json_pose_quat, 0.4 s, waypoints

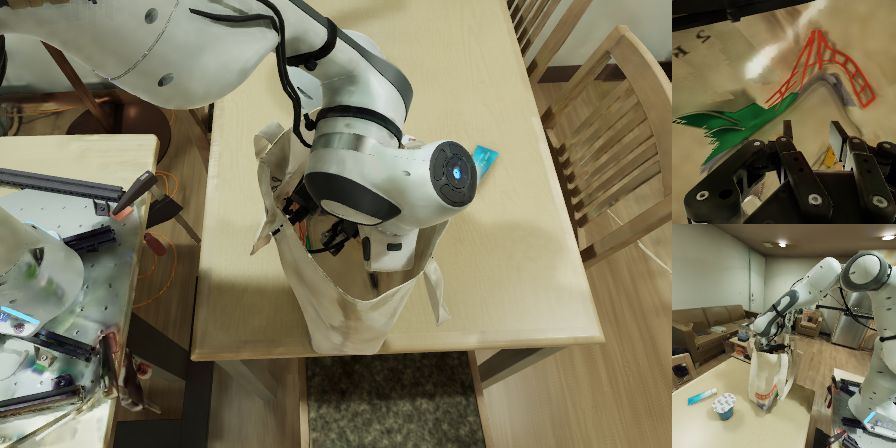R 502 64 152, -35 28 -89, 64 77 -1, 40. Camera 491 -294 876, 1 45 -89, 100 -3 0
{"arm": {"position": [0.502, 0.064, 0.152], "rotation": [0.218, -0.335, -0.914, -0.072], "gripper": 0.040}}

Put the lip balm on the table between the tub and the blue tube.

{"arm": {"position": [0.523, 0.105, 0.058], "rotation": [0.186, -0.454, -0.848, -0.201], "gripper": 0.041}}
